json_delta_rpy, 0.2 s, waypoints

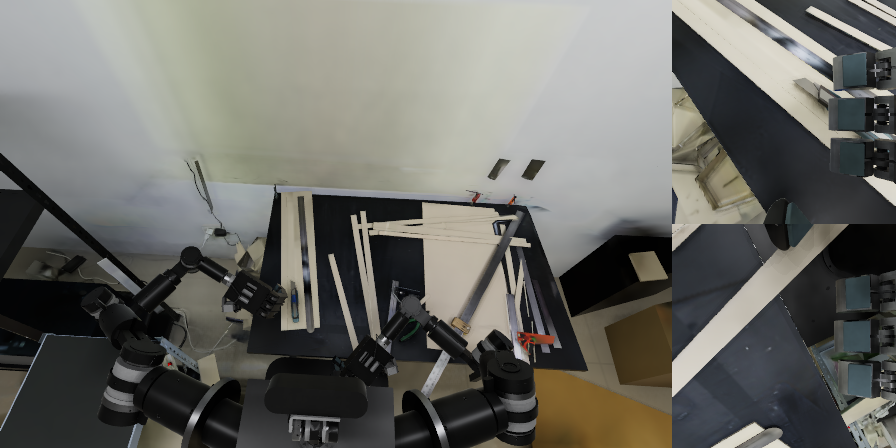R 164 -111 28, 43 18 -89, 29 -95 -5, 46, tips -111 -62 133, -111 -115 134, -88 -134 134, -64 -153 126. L 359 258 86, 49 7 -87, 16 -99 2, 43, tips -110 65 132, -108 113 133, -85 132 132, -62 152 125. Camera -87 -24 1340, 54 1 -84, 5 -100 2

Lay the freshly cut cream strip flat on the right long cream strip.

{"right": {"position": {"x": 0.9, "y": -0.1, "z": -2.0}, "rotation": {"roll": 0.0, "pitch": -0.1, "yaw": 0.4}, "thumb": {"thumb_x": -0.1, "thumb_y": -0.5, "thumb_z": -0.4}, "index": {"index_x": 0.2, "index_y": 0.2, "index_z": 0.1}, "middle": {"middle_x": -0.6, "middle_y": -0.8, "middle_z": 0.1}, "ring": {"ring_x": -0.4, "ring_y": -0.6, "ring_z": 0.1}}, "left": {"position": {"x": 0.2, "y": 0.0, "z": -0.2}, "rotation": {"roll": 0.0, "pitch": 0.0, "yaw": 0.1}, "thumb": {"thumb_x": 0.0, "thumb_y": 0.5, "thumb_z": -0.4}, "index": {"index_x": 0.0, "index_y": 0.0, "index_z": 0.1}, "middle": {"middle_x": -0.4, "middle_y": 0.5, "middle_z": 0.1}, "ring": {"ring_x": -0.4, "ring_y": 0.5, "ring_z": 0.1}}}
